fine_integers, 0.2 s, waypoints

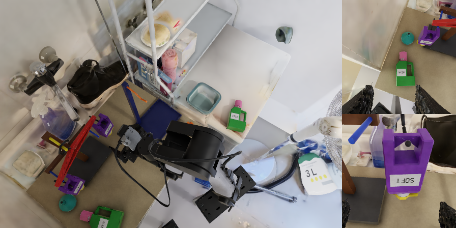R 367 48 219, 86 42 -30, 43 -90 -1, 86. L 118 250 453, 49 39 -78, 63 -78 0, 42. Camera 71 30 987, 32 -23 -92, -58 -81 0
36700,4755,21889,-22761,-5096,-16696,8598,11765,24952,45316,-26128,-9267,-9245,4185

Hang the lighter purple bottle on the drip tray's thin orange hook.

38218,4152,22090,-22134,-5367,-17217,8644,11766,24952,45317,-26139,-9247,-9257,4222
